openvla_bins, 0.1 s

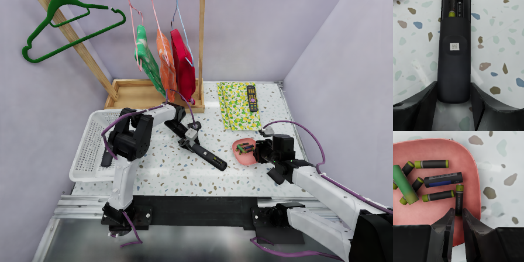R 297 111 712, -11 -19 98, 99 -14 9, 9. L -4 82 732, 74 66 14, -56 72 -41, 46. Camera 703, 0 -47 -88

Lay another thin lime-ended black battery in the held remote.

128 124 121 128 127 127 0 128 128 128 128 128 128 1
